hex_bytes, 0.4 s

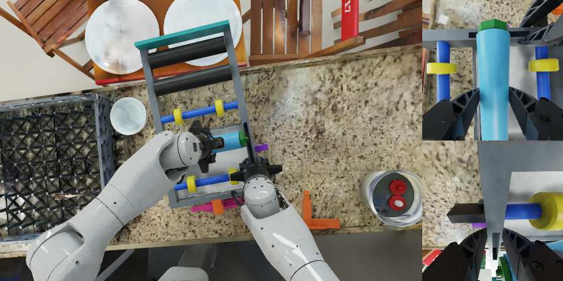R 12 1002 -54, -8 91 40, -98 0 -20, 24. L -114 982 -16, 23 97 4, 18 0 -98, 52. Camera 1101, -12 99 0, 99 12 0

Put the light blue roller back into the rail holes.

7F57DF8038077FF7FFFFF76E7FE7EF800800800E18
